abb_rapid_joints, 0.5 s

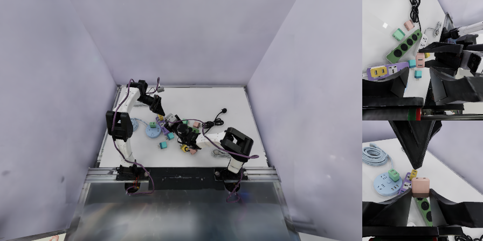R joints 60 100 49 43 24 -15, 308 75 159, 80 58 -14, 59 -75 31, 41. L joints -8 116 106 -79 60 40, 343 121 197, -11 -86 -50, -71 -29 65, 56. Camera -167 11 944, 52 -1 -86, -1 -100 0
T_ROB_R: MoveAbsJ [60.0,100.1,48.5,42.8,24.4,-14.6], vmax, fine, tool0;
T_ROB_R: g_MoveTo 41.3;
T_ROB_L: MoveAbsJ [-7.8,116.2,106.3,-79.1,60.3,40.3], vmax, fine, tool0;
T_ROB_L: g_MoveTo 55.5;

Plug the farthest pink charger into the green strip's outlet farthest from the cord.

T_ROB_R: MoveAbsJ [60.0,99.9,48.8,41.9,24.2,-14.4], vmax, fine, tool0;
T_ROB_R: g_MoveTo 0.0;
T_ROB_L: MoveAbsJ [-11.0,112.1,96.0,-67.2,60.4,33.8], vmax, fine, tool0;
T_ROB_L: g_MoveTo 54.4;
